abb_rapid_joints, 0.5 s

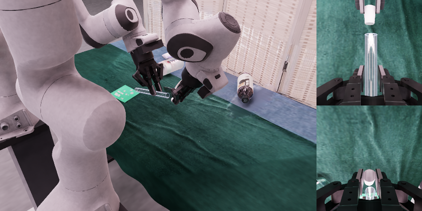R joints 7 -5 -6 -153 44 140 10, 400 -169 144, 0 46 -89, -100 0 0, 17. L joints -31 7 -1 -143 -69 150 75, 399 -52 127, -1 -54 -84, -100 0 0, 19. Camera -159 -675 639, 55 60 -57, 74 -68 0
T_ROB_R: MoveAbsJ [6.9,-5.2,-5.6,-153.3,44.3,139.9,10.0], vmax, fine, tool0;
T_ROB_R: g_MoveTo 17.4;
T_ROB_L: MoveAbsJ [-31.3,6.7,-0.6,-143.3,-69.2,150.4,75.2], vmax, fine, tool0;
T_ROB_L: g_MoveTo 19.0;

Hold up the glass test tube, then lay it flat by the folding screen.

T_ROB_R: MoveAbsJ [7.8,-6.2,-4.6,-153.4,44.6,139.7,11.9], vmax, fine, tool0;
T_ROB_R: g_MoveTo 0.0;
T_ROB_L: g_MoveTo 0.0;
